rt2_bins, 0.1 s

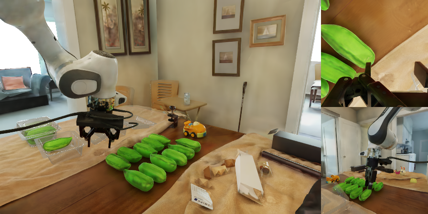R 483 221 102, -1 28 -96, -84 51 16, 69. Camera 201 -448 435, 64 72 -27, 75 -66 -2

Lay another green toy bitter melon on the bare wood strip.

0 124 139 129 132 132 116 52
